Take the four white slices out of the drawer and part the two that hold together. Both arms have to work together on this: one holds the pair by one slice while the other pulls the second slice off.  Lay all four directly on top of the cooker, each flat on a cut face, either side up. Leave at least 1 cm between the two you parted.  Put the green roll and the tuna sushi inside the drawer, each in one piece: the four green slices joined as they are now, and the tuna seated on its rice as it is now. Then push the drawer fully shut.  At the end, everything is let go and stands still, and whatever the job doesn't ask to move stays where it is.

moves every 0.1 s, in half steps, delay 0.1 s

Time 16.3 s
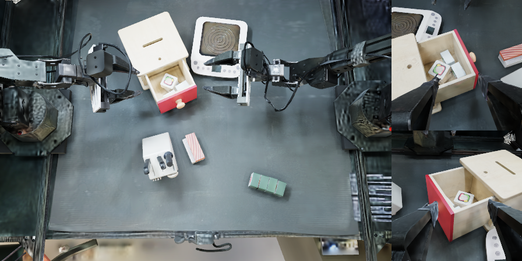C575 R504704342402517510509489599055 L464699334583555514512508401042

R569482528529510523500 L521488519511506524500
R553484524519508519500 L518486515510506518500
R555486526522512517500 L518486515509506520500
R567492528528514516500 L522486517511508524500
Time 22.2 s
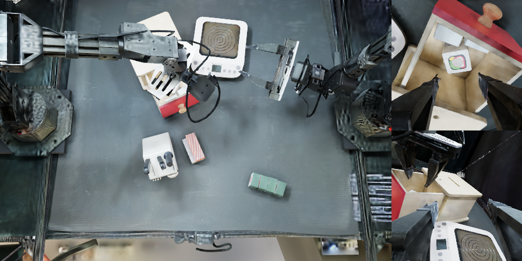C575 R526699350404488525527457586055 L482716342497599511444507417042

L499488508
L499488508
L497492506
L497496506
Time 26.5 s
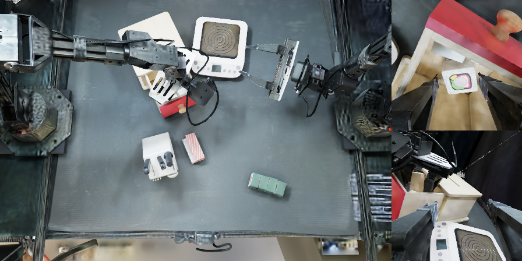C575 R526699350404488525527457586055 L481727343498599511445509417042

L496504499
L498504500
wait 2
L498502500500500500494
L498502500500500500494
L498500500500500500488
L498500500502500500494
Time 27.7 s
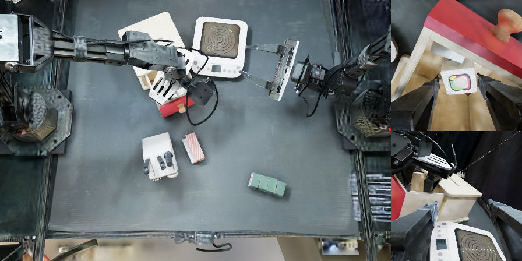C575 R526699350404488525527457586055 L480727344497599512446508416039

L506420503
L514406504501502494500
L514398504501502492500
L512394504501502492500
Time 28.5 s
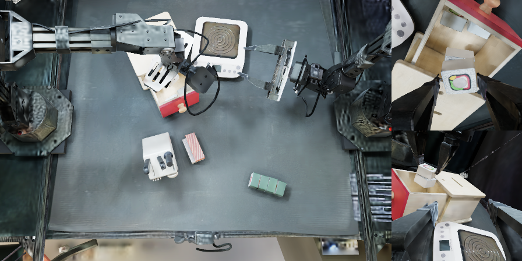C575 R522700349403487518522459589055 L481705344503599513447512416039

R424498497498468516500 L511462506507492455500
R446496494498476512500 L508474503505494466500
R454494495498480512500 L505478505504494472500
R456494497500480512500 L506480503502494474500
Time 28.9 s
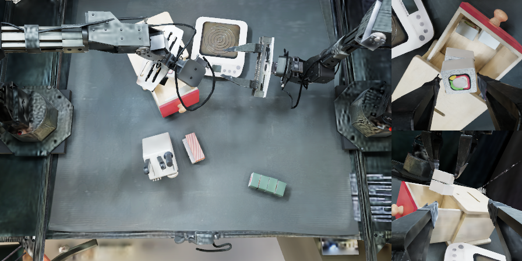C575 R512701348402481503510462592055 L482702344522596516455524414039

R458492498501482510500 L508478503502496474500
R465492501501484510500 L505480505504496476500
R474492500501490508500 L505484505503496482500
R486492502501494506500 L505482505502496474500
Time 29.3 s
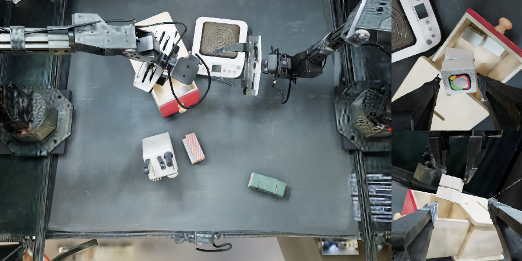C575 R506701348403476494503463593055 L483701345533593517460530414039

R492490501 L507480505502492462500
R495488503 L509478505503490454500
R497488506 L511478506503490452500
R497488506 L511478506501492452500
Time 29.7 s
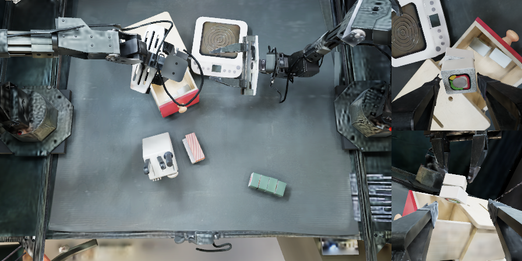C575 R505701347403476493502463593055 L483700345552583520473539412039

R497488504 L511480506499492451500
R497490504 L511480506497492451500
R498492502 L509480505495494453500
R498494502 L512480504493496452500
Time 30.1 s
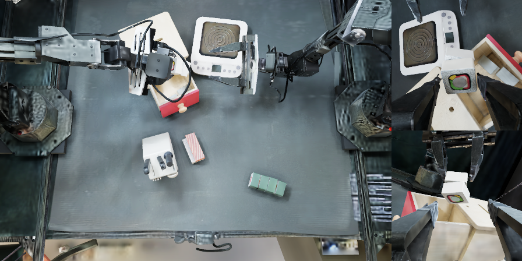C575 R505701348403475493502463593055 L484699346569569522487542410039

R500494500 L509480505491496452500
R500496500 L509482505489496454500
R500496500 L509480505487496454500
L509480505482498455500
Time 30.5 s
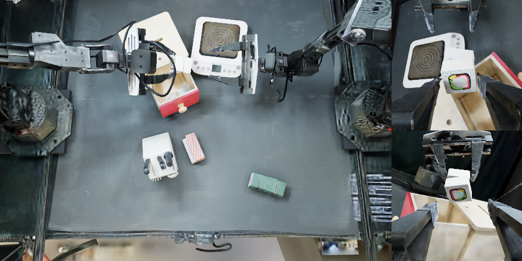C575 R505700348403475493503463593055 L485697346586546520502536407039

L510482503482498457500
L506494503490500474500
L504498501496500487500
L504502501
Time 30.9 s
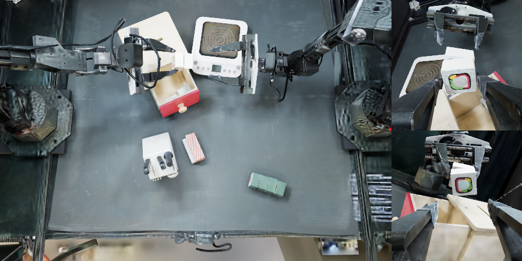C575 R505700348403475493503463593055 L486694347593531518509528404039

L504502501
L504502501
L504502501
hold
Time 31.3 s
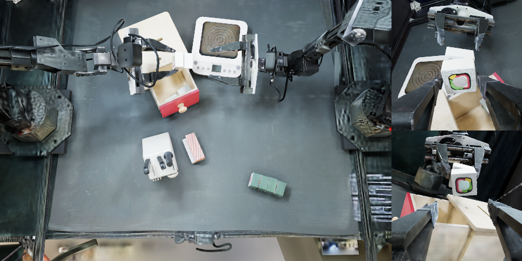C575 R505700348403475493503463593055 L486695347594531518509527404039

hold
hold
L502496500
L502496500
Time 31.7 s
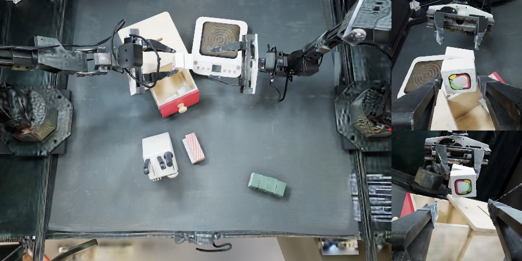C575 R505700348403475493503463593055 L486695347593531518509527404039

hold
hold
R478494499504502499500
R460490500507504497500
R458488496509502495500
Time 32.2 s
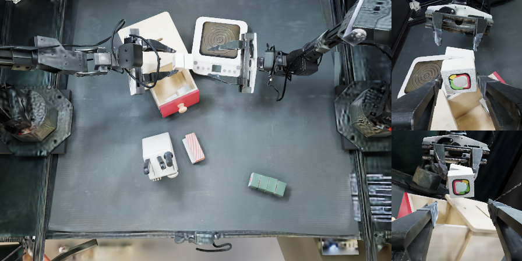C575 R502699349403476494504461592055 L486695347593531518509527404039

R461490490509500497500
R465490493506500499500
R471490494
R475492490504500499500
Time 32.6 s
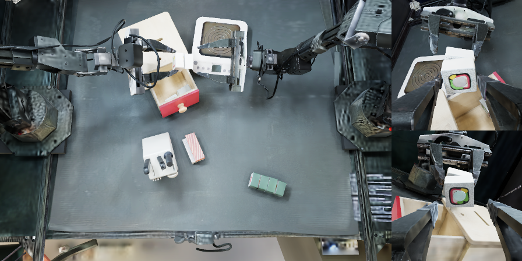C575 R496698349403477494504458591055 L486695347593531518509527404039

R479494491
R479494491
R481492493
R481494493
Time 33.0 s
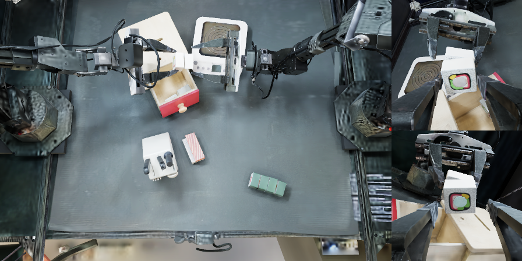C575 R493697349403478494504457590055 L486695347594531518509527404039

R483496491
R487498492
R493500491
R495502491
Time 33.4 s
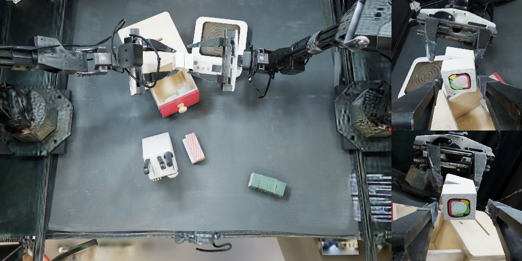C575 R491696349403477494505457590055 L486695347594531518509527404039

R495502491
R495502491
R495502491
R497502493
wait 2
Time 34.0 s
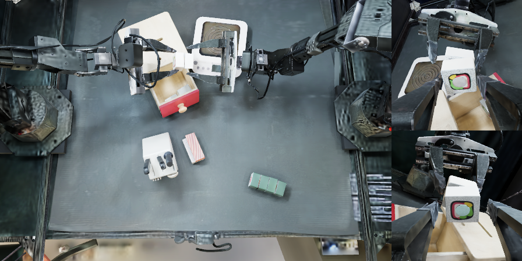C575 R491696348403478494504457590055 L486695347594531518509527404039

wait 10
R502502502500500500494
R502502502500500500494
R500500500500500500488
R500502500500500500488
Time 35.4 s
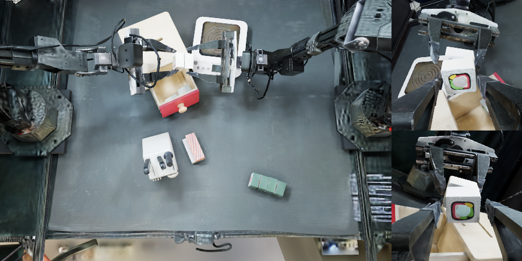C575 R491696348403478494504457590046 L486695347594531518509527404039

R500502500500500500488
R500502500500500500488
R500502500500500500488
R500500500500500500488
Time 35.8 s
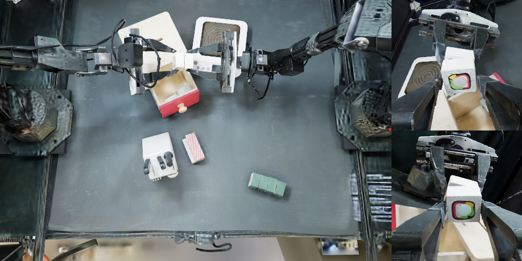C575 R491696348403478494504457590036 L486695347594531518509527404039

R500500500500500500494
R502500502500500500494
R516504502500500500494
R531506507500502500504
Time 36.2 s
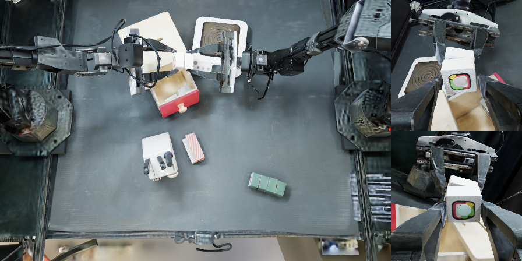C575 R491696348403477493504457590036 L486695347594530518509527404039

R545510511501504496500
R552512516501506492500
R552506530505514482500
R550502542508522473500
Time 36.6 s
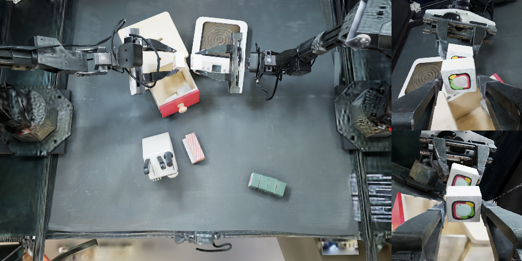C575 R498700349402483496504457590036 L486695347594530518509527404039

R551504550509526467500
R553506552509528465500
R554508557508528463500
R556512559506530462500
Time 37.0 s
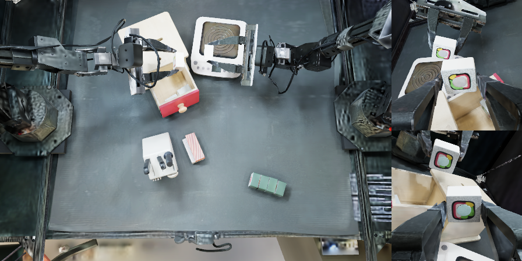C575 R506701358401503511508451587036 L486695347594530518509527404039

R560514561504530462500
R560514561501530464500
R561514564501530464500
R562514562499530464500
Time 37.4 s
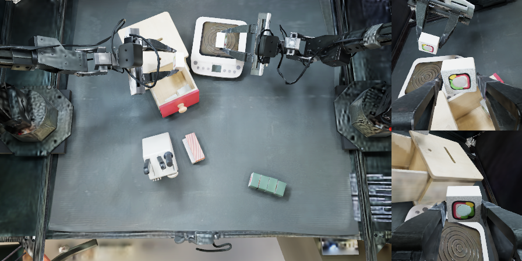C575 R515703368407524528511447584036 L486695347594530518509527404039

R564514562495528463500 L517512511502498516500
R564514562493528463500 L531522521501494533500
R559510565491530464500 L545526527500492542500
R555506563491530466500 L547528523499492546500
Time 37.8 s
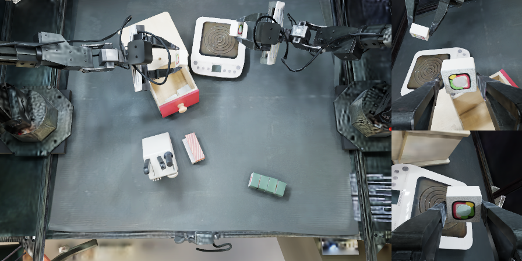C575 R525707377419544540512446584036 L489697350589541521509529405039

R553504563487528468500 L547526523499492546500
R554504561482528469500 L547526523497492546500
R554502561482528469500 L547524523493490545500
R554502561482528469500 L547522521493490545500
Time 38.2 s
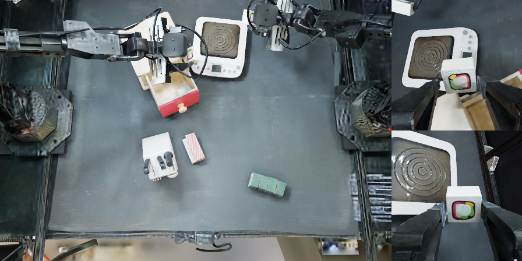C575 R536710388440565547516452586036 L497703356569568526506530405039

R554504559480526469500 L547522523493492545500
R552508558476524470500 L545522525494492544500
R550510556474524472500 L545520527492492543500
R551510554472524472500 L547518525490490543500
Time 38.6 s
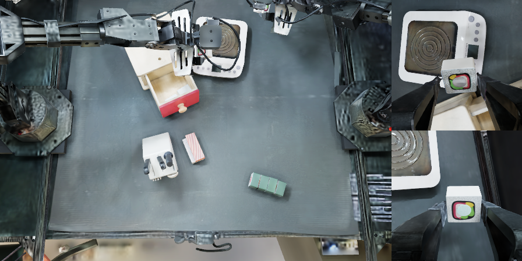C575 R544711396459579546520459589036 L503707361549583526504528404039

R549508552472524474500 L548518529488490543500
R549508552469524475500 L548518531488490543500
R546506547471522479500 L545518535488490539500
R542504543472518482500 L543512535487490532500
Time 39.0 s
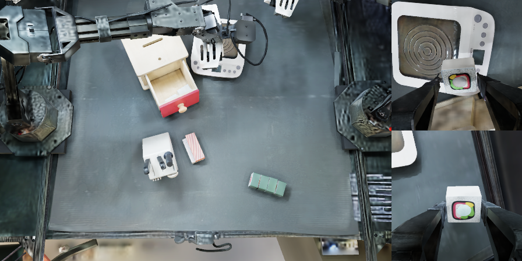C575 R554713406481592534529473592036 L513714366519596521502521402039

R533502535478514487500 L538506530488492525500
R519498523487508492500 L521496521494496513500
R508496513494504497500 L516494515497498506500
R501494506 L516496513498498502500
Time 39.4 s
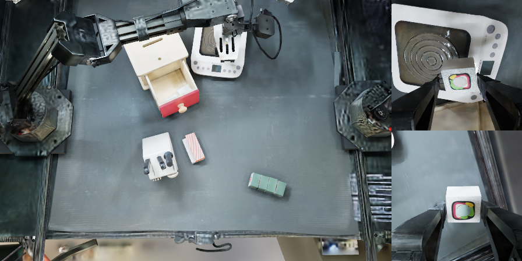C575 R558714409488596526534480592036 L517717369506599516504516401039

R501496504 L516500513
R501494504 L514498512498498502500
R501494504 L512494512
R501496504 L511492510500498500500
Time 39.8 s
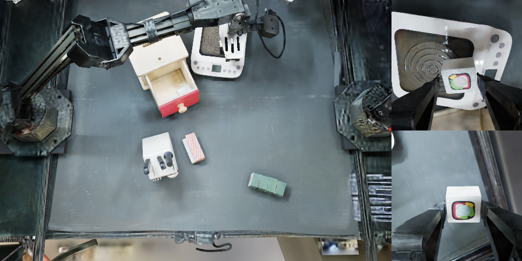C575 R558714409488596525534480592036 L520721371503599514504514401039

R503498505 L510492512500498500500
L512492512
L509488509
L505482507
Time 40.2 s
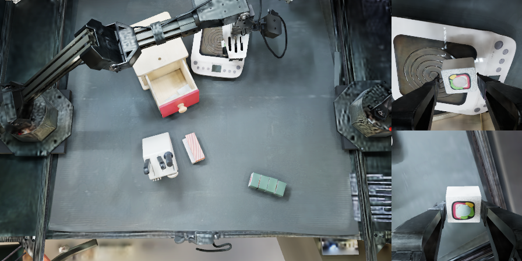C575 R558714410488596525534480592036 L521723372501599513505513401039

L503478505
L503478505
L501480504
L501480504
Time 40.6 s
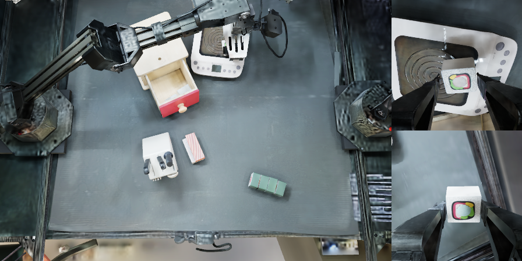C575 R558714410488596525534480592036 L521723372501599513505513401039

L501480504
L502482502
L502484500
L502484500
L502486500
L502488500
